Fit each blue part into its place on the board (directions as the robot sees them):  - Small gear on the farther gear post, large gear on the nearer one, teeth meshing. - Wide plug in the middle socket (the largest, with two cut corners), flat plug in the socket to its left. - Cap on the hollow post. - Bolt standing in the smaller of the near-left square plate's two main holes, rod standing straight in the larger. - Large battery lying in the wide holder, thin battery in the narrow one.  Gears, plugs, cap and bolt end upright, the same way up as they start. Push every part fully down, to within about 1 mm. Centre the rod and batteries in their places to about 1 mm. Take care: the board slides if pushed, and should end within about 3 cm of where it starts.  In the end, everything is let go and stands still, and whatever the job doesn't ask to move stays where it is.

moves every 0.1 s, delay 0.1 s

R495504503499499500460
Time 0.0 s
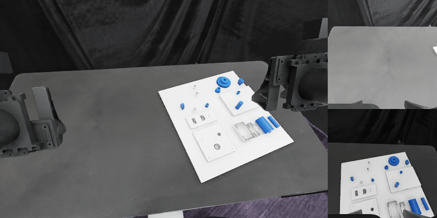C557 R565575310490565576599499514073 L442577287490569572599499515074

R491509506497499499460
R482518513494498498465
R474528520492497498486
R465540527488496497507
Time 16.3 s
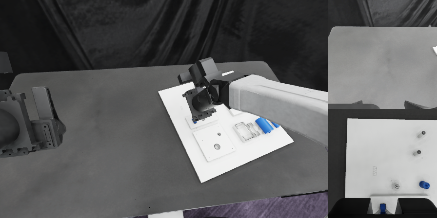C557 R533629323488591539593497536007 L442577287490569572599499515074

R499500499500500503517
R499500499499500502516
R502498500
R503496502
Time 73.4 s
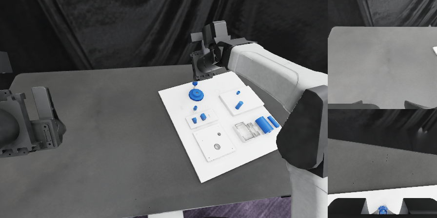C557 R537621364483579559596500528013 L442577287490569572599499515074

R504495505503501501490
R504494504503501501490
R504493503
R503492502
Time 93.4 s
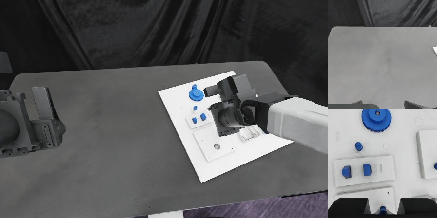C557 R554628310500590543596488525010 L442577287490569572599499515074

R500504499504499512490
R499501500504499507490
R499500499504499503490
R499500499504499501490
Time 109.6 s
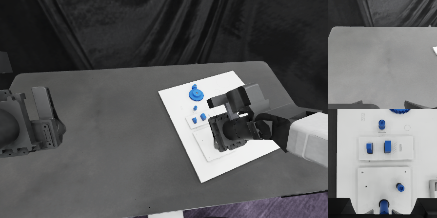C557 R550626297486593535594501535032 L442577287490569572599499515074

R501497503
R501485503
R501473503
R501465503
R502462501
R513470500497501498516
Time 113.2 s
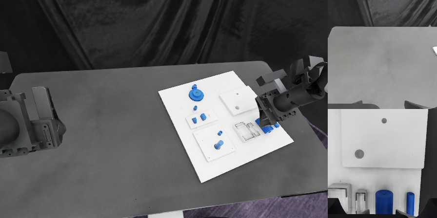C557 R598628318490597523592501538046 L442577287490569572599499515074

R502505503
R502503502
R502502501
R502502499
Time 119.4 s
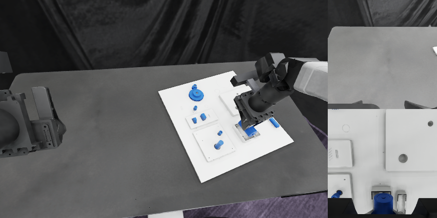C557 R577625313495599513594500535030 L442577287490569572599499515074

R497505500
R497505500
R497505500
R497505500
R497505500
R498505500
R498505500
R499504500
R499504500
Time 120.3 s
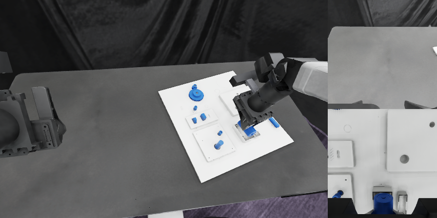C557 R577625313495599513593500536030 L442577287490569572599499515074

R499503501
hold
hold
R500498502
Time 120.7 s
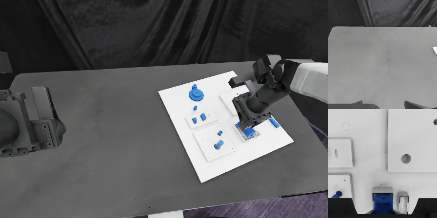C557 R577626312495599511593500536030 L442577287490569572599499515074

R500498502
R500498502
R500498502
R500498501
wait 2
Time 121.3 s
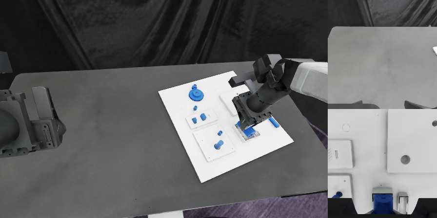C557 R577626313495599512593500536030 L442577287490569572599499515074

R498501500501500501490
R497503500502500503490
R497505499503500504490
R497506499505500504490
R497507499506500504490
R499504500508500504490
R501500500508500503490
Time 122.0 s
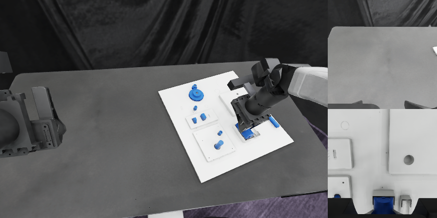C557 R577629312495599513593501536030 L442577287490569572599499515074

R502498500508500503490
R500498499506500503490
R501498498504500502490
R501498498503500502490
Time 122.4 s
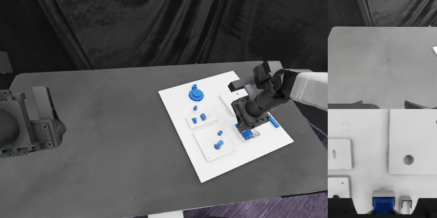C557 R577630312494598517593499536030 L442577287490569572599499515074

R501498498503500502490
R500498498503500502490
R500498498503500502490
R500498498503500502490
R500498498502500502490
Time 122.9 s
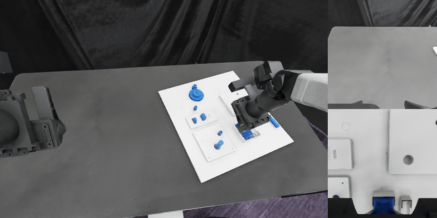C557 R577630312494598518593499536030 L442577287490569572599499515074

R500499498
R500499498
R500499498
R500499498
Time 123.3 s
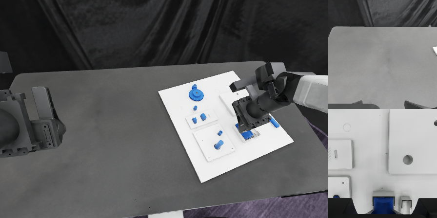C557 R577630312493598520593499536030 L442577287490569572599499515074

R500499498
R500499498
R500499498
R500499498
R500499498
R501500496498500500490
R502500494497500499490
R502500494497500499490
R502500494497500499490
R502500495
R501500496498500500490
R501500496
R501500497
R501500497
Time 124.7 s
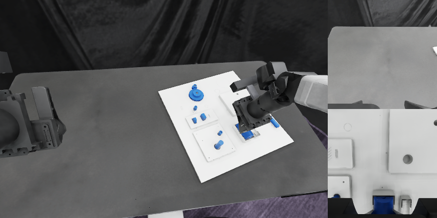C557 R577629312492598520593500537030 L442577287490569572599499515074

R501500497
R500500498
hold
hold
R500500499499500500514
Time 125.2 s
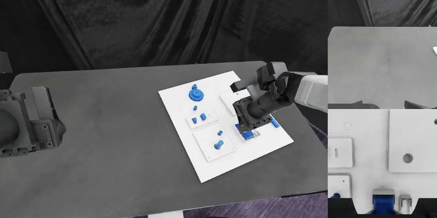C557 R577629312492598520593500537030 L442577287490569572599499515074

R500500499499500500512
R500500499499500500510
R500500503
R500500506
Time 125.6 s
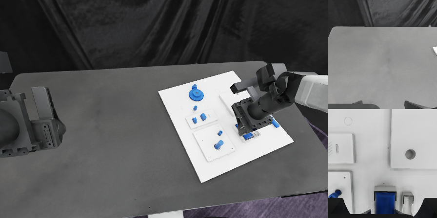C557 R577629310492598517593501537041 L442577287490569572599499515074

R500500506
R500500506
R500488506
R500476506
R500469505
R500467500
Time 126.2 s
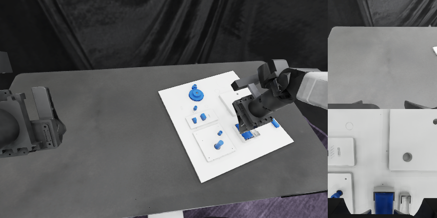C557 R577626312492598519593501537040 L442577287490569572599499515074

R510472499501500500489
R520477500501500500489
R542487507503499501494
R558493515505499502506
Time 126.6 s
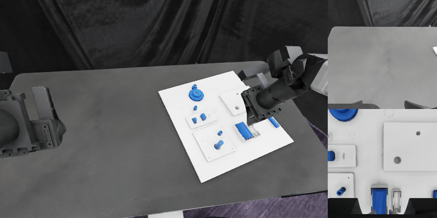C557 R580618314492597522593500536026 L442577287490569572599499515074

R569498521507497503500
R570504526508495503500
R554521521505493503500
R537534517503492503500
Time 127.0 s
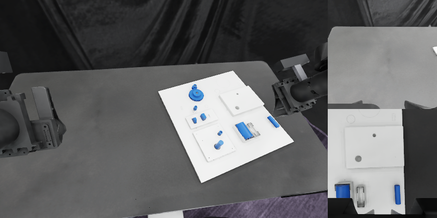C557 R601614320491595531595498533030 L442577287490569572599499515074

R517538512502493503500
R506536512503494502500
R501529510503496501500
R499527507501497500500
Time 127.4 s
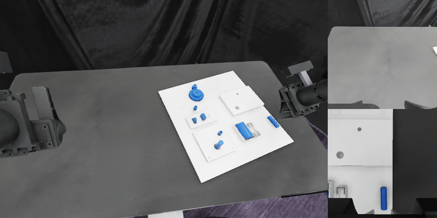C557 R610621322487594532593500537030 L442577287490569572599499515074

R499523505
R499520504
R499519502
R499518501
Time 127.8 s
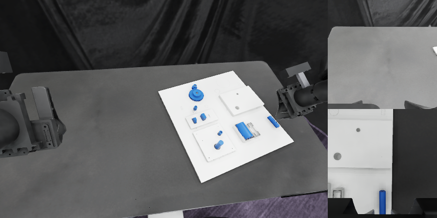C557 R610623324487593534593499538030 L442577287490569572599499515074

R499518500
R499518500
R499516499
R499510500
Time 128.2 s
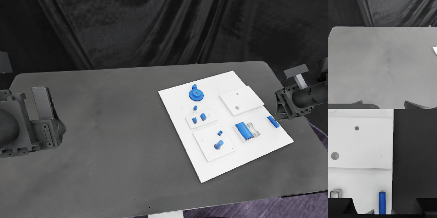C557 R610626324487594533592500538030 L442577287490569572599499515074

R500502501
R501498502
R501498501
hold
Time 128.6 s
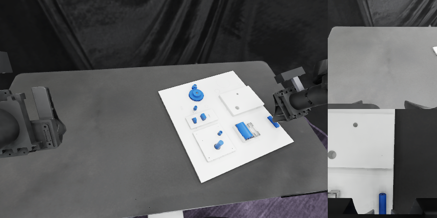C557 R610628324486594532592500538030 L442577287490569572599499515074

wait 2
R499505500
R499512500
R499515500
R499516500
R500512502
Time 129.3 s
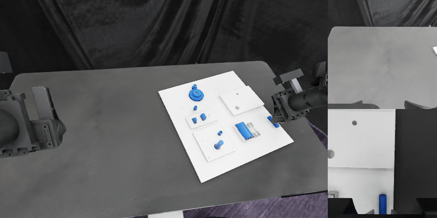C557 R610630323487594533592500538030 L442577287490569572599499515074

R500508502
R500505501
R499504500
R499504499
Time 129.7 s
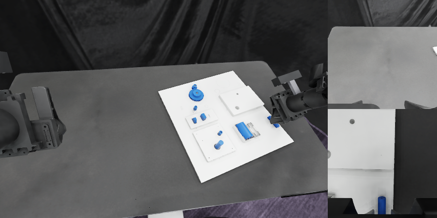C557 R611632324487593533592500538030 L442577287490569572599499515074

R499503499
R499503499
R499502499
hold
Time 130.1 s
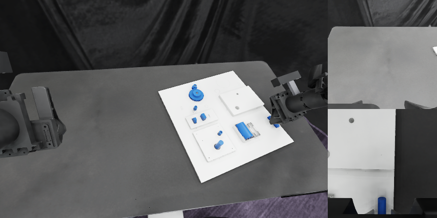C557 R610633324487594533592500538030 L442577287490569572599499515074

hold
hold
R499500500501500500470
R499500500501500500470
R499499500500500500484
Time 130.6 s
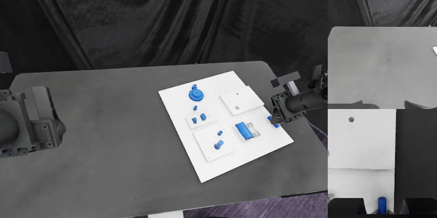C557 R610633324487594533592500538014 L442577287490569572599499515074

R500498501500500500488
R500498501501500500488
R500499501500500500488
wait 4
R500487500
R500474501
R500467501
R500461500
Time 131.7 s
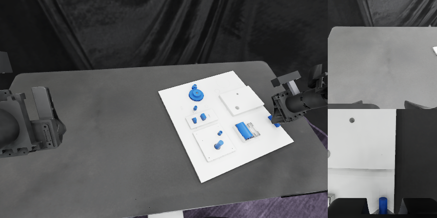C557 R611631324486594533592500538012 L442577287490569572599499515074

R498458496
R496455492
R480457484496501499490
R464462476493501497490
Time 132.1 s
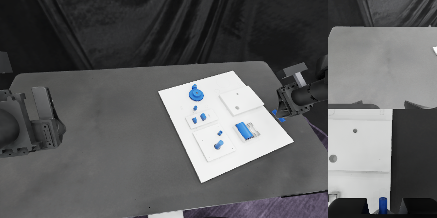C557 R610624326486594533592500539012 L442577287490569572599499515074

R447475467488503495490
R440488459485505494490
R456510458484507494490
R475524463486508494490
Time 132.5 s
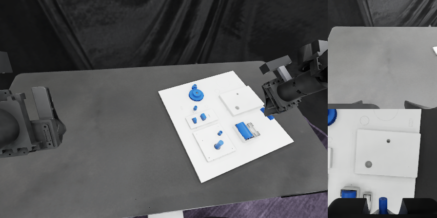C557 R591618321487596526590501543012 L442577287490569572599499515074

R495525476492508495490
R508522488497508495490
R510514501502506495490
R510510506503505496490
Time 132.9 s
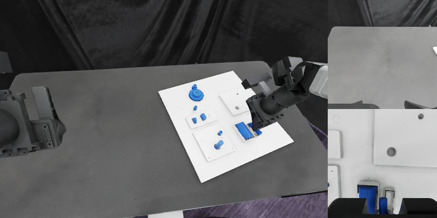C557 R585627312489598514592504540012 L442577287490569572599499515074

R509506505503504496490
R509505503501503497490
R508504500500503497490
R508503499500503497490
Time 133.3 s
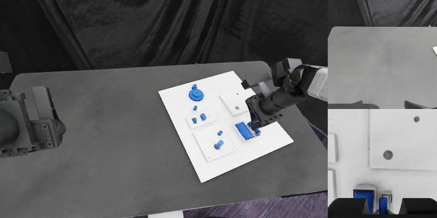C557 R586628314490598517592502539012 L442577287490569572599499515074

R507503499500503497490
R508503499499503497490
R507502498499503498490
R505502499
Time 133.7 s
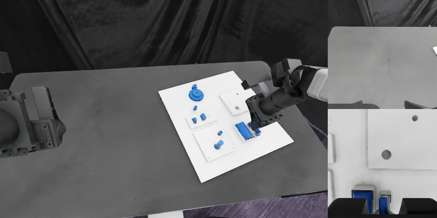C557 R586628314492598518593501538012 L442577287490569572599499515074

R504501499
R503501500
R502501499
hold
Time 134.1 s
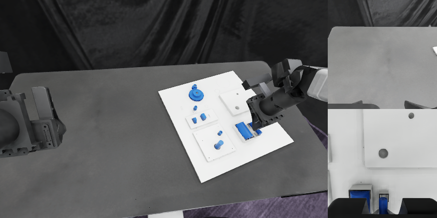C557 R587629314493598517593500536012 L442577287490569572599499515074

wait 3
R500502501
R501505502500500499490
R499505505501500500490
R498504507503500501490
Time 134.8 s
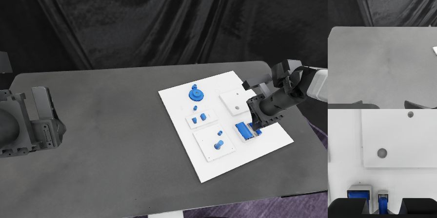C557 R588630314493598517593500536012 L442577287490569572599499515074

R497502508503499501490
R496500509504499501490
R497499506502499501490
R497499503501499501490
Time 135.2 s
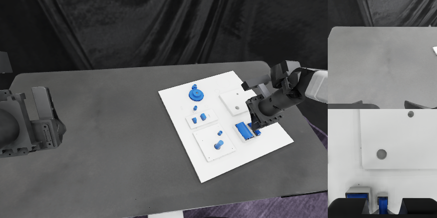C557 R587631314493598517593500536012 L442577287490569572599499515074

R497499503
R497499504
R497499504
R497499503
R497499504
R497499504
R497499504
R498499503
R498498503
R498498503
R498498503
R499498503
R500498503
R500498503
R499498503
R499498503
R500498502
R500498502
hold
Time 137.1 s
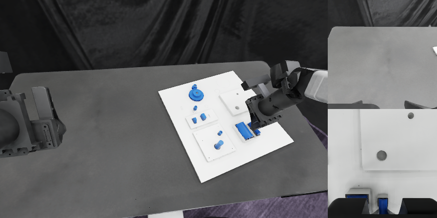C557 R587631315493598518593501536012 L442577287490569572599499515074

hold
R500500502502500500490
R499501503503500501490
R499502503505499502490
R499503503507499503490
R499504502508499503490
R499502501509499503490
R500501500508500503490
R500501499506500503490
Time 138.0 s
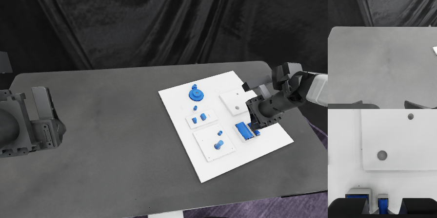C557 R587631315492597522593500536012 L442577287490569572599499515074

R500501499505500502490
R500501499504499502490
R500501499503499501490
R500501499503499501490
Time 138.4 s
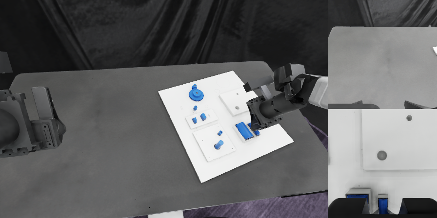C557 R587631315491597524593500536012 L442577287490569572599499515074

R500501499503499501490
hold
hold
hold
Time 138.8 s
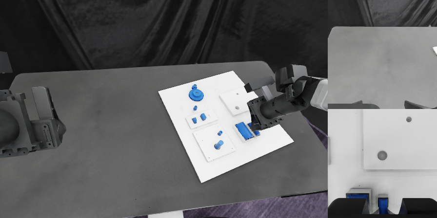C557 R587631315490596527593500536012 L442577287490569572599499515074

hold
hold
hold
R500501499499500500514
R500501499499500500512
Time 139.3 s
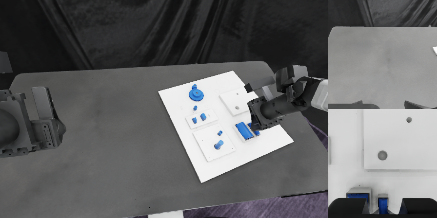C557 R587631315490596527593500536012 L442577287490569572599499515074

R500501499499500500512
R503501501
R504501501
R504501501
R503490501
R503478501
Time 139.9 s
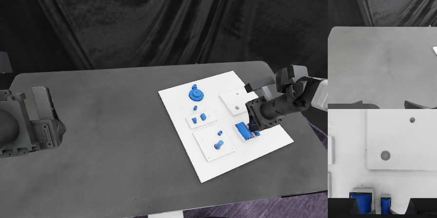C557 R586631314488596527593502537024 L442577287490569572599499515074

R503468500
R502460497
R500457478497501499506
R498456459494501500505
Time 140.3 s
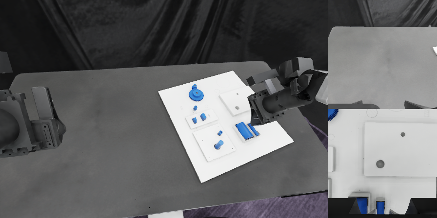C557 R587625319489594532593498537025 L442577287490569572599499515074

R497462451493501500500
R497472449491501500500
R497487452489501501500
R497496456487501501500
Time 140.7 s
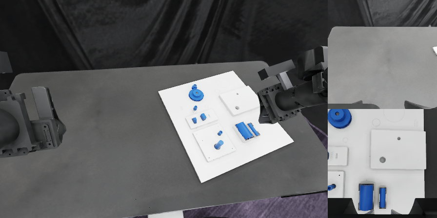C557 R587614315490592537593496537030 L442577287490569572599499515074

R498499463488501501500
R498497469490501501500
R498496473491501500500
R499495474492501500500
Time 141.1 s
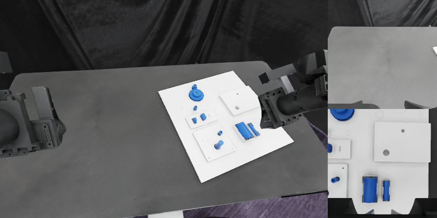C557 R586614310489594534593497537030 L442577287490569572599499515074

R499496474492501500500
R498496474492501500500
R499497477492501500500
R499499481492501501500
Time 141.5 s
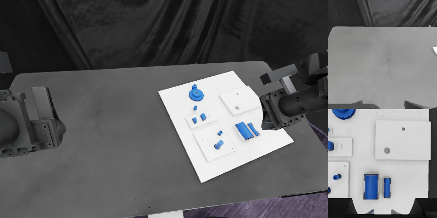C557 R586612308489594533593497537030 L442577287490569572599499515074

R499502485493501501500
R499502490495501501500
R499501495
hold
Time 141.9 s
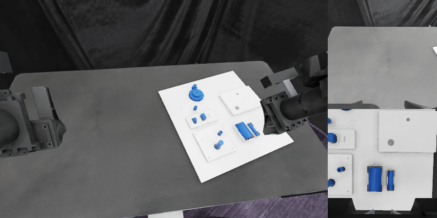C557 R586613304489596527593500537030 L442577287490569572599499515074

hold
R500500502
R500500503
R500500502
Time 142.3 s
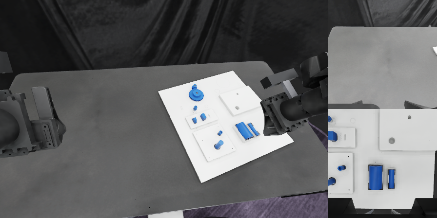C557 R586613303489596526593500537030 L442577287490569572599499515074

R500500502
R500500502
R500500503
R500500502
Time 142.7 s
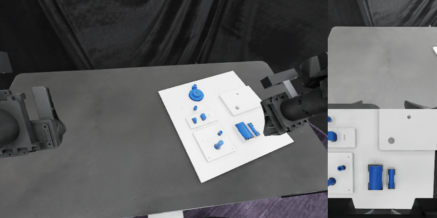C557 R586613303489596526593501537030 L442577287490569572599499515074

R500500502
R500500502
R500500502
R500500502
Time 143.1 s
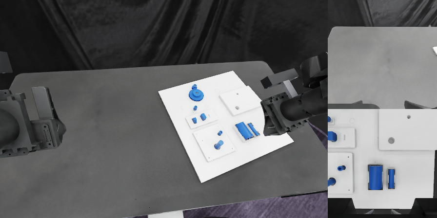C557 R586613303489596526593501536030 L442577287490569572599499515074

R500500502
R500500502
R500500502
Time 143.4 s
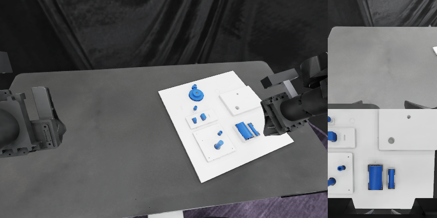C557 R586613303489596526593501536030 L442577287490569572599499515074

R500500502
R500500502
R500500502
R500500502
done
